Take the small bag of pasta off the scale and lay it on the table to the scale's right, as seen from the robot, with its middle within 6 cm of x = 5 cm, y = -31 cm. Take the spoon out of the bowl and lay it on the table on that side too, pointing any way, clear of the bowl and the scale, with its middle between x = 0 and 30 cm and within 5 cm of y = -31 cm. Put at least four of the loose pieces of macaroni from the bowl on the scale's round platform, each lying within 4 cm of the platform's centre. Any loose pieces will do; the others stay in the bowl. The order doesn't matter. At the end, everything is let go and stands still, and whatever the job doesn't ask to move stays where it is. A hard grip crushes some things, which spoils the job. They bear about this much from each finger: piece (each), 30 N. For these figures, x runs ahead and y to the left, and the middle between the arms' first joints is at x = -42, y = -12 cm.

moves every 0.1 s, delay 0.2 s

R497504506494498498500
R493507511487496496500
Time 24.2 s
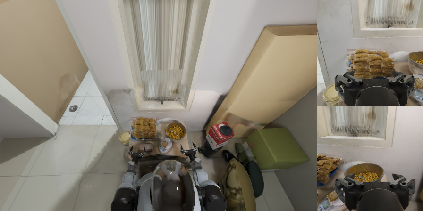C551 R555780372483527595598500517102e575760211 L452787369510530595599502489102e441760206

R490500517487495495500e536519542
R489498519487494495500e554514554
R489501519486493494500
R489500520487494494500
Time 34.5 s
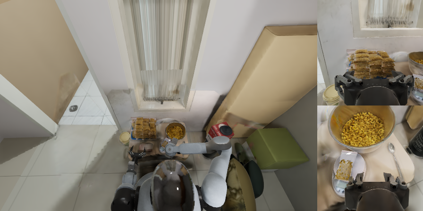C551 R529814373515591539592502461057e602718336 L452787369510530595599502489102e441760206

R470491512497506501509
R480493510498504501500e478485514
R485496507498503501505e482482512
R489495510499503500505
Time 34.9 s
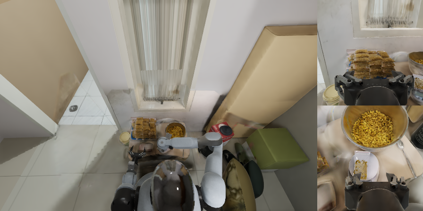C551 R516811377516593532588501453070e590717342 L452787369510530595599502489102e441760206

R488496507498503500500
R489497506498502500500
R491497505499502501500
R493498504
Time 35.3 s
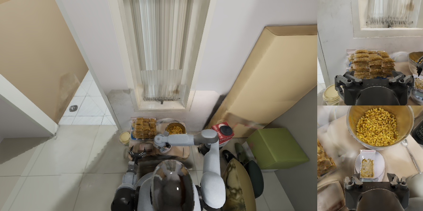C551 R511810379517594529586500450075e584713346 L452787369510530595599502489102e441760206

R494498502499502500500e491494504
R493498501e490494504
R494497505499501500500
R496499503
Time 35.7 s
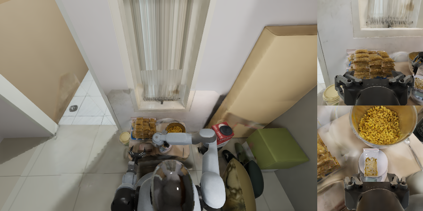C551 R508809380516595527585500448075e581713347 L452787369510530595599502489102e441760206

R498499502
hold
hold
hold
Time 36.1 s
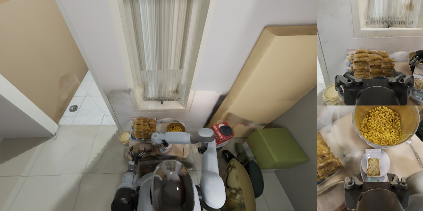C551 R506809381517595526585500447075e579713347 L452787369510530595599502489102e441760206

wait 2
R504509505
R508518509
R511527510
R512529509
R508519505
R507517504
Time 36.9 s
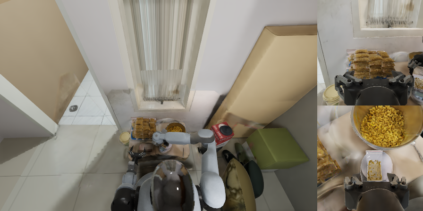C551 R508815385516595526585500447075e579715346 L452787369510530595599502489102e441760206

R505517505e500515495
R505516502e500514495
R502509499499501500460
R501502501500501500460
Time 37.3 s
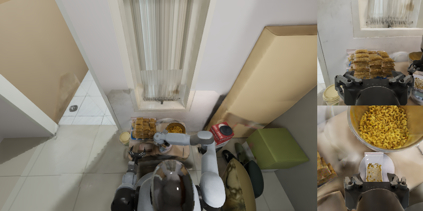C551 R510822387517595526585500447075e579719345 L452787369510530595599502489102e441760206

R500500501500500500465
R499501500500500500484
R500501500500500500491
R500501499500500500491
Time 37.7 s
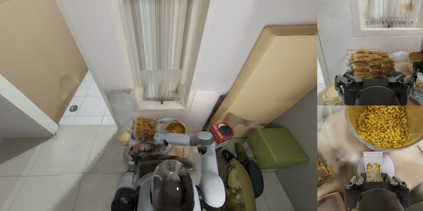C551 R511823387517595526584499447039e579721345 L452787369510530595599502489102e441760206

R500501499500500500491
R500494499
R500488499
R500483501
R500482503
R500488502
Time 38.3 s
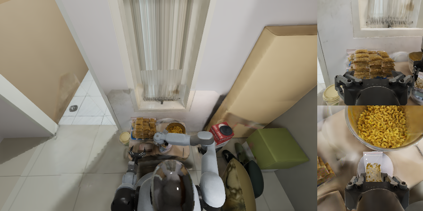C551 R511821386517595525585499447039e580720345 L452787369510530595599502489102e441760206

R500494501
R500498500
R500498501
R500498501
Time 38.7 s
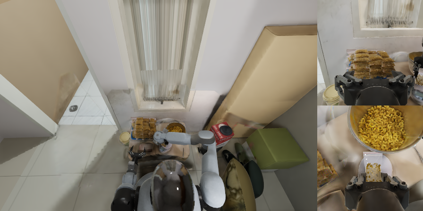C551 R511817387517595526585499447039e581718345 L452787369510530595599502489102e441760206

R500498501
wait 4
R506500491500496501490
R512500482500493502490
R521502475499489502490
R523503471499487502490
R520503476499490501490
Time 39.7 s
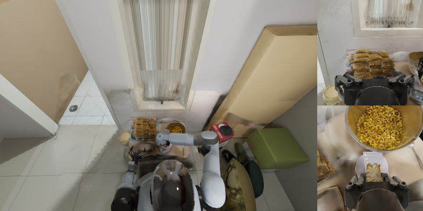C551 R514817383513596526588501452039e587717344 L452787369510530595599502489102e441760206

R523505481499490500490
R529506485500488500490
R532507486500490499490
R530510490500490499490
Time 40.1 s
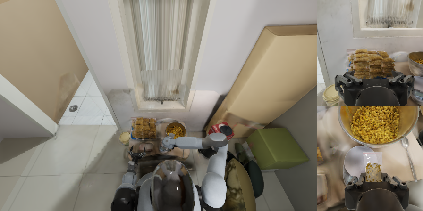C551 R523818375507596527594502467039e600715338 L452787369510530595599502489102e441760206

R528512495500489499490
R529513497500491499490
R517508497500494499490
R512510500500496499490
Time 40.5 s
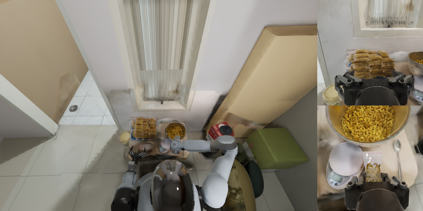C551 R534822372504596529598502481039e610712332 L452787369510530595599502489102e441760206

R508511503501495499490
R511512503501496499490
R509512501500497499490
R508510501
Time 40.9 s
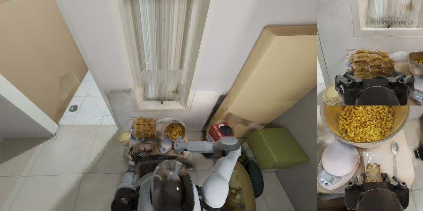C551 R538825374502595530599501488039e613711330 L452787369510530595599502489102e441760206

R507509501500498499490
R506508501500497499490
R507509500
R506508501500498499490
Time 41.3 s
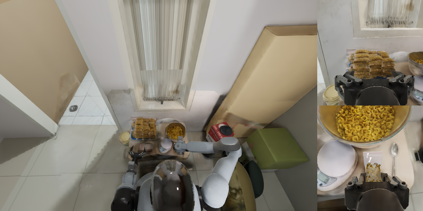C551 R541828375502595531600501492039e614711329 L452787369510530595599502489102e441760206

R505506499
R503504498e503504496
R502503498
R501502499
